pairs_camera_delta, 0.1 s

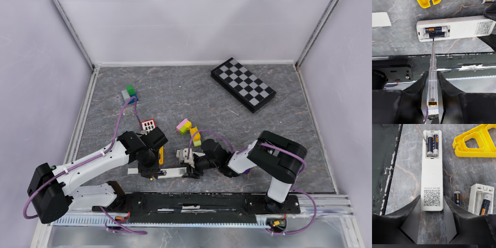R -11 200 957, -88 29 38, -7 -87 50, 36. L -123 197 873, 13 42 90, 99 -8 -10, 13. Camera 953, -3 -49 -87

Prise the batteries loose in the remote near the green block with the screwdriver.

R: position x=+0 y=+0 z=+0 grip=-11 | L: position x=+1 y=+0 z=-2 rotation rx=-1.0 ry=+0.5 rz=-0.1 grip=-13
